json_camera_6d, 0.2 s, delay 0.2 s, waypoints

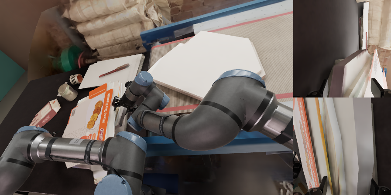R -153 78 1005, -47 54 70, 88 39 29, 65. L -599 265 1216, 53 -55 64, -23 -82 -52, 69. Camera 899, -35 -59 -73
{"right": {"position": [-0.153, 0.078, 1.005], "rotation": [0.114, -0.745, 0.657, 0.875, 0.388, 0.288], "gripper": 0.065}, "left": {"position": [-0.599, 0.265, 1.216], "rotation": [-0.816, -0.129, 0.563, -0.229, -0.823, -0.520], "gripper": 0.069}}

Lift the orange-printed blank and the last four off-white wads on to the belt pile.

{"right": {"position": [-0.153, 0.079, 1.005], "rotation": [0.120, -0.745, 0.656, 0.874, 0.393, 0.286], "gripper": 0.026}, "left": {"position": [-0.587, 0.253, 1.231], "rotation": [-0.816, -0.131, 0.563, -0.231, -0.819, -0.526], "gripper": 0.070}}
